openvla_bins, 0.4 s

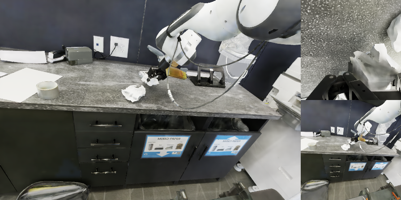R 9 -114 868, -57 54 62, -76 -6 -64, 55. Camera 432, 18 -82 -54

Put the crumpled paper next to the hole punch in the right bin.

128 129 128 127 128 128 45
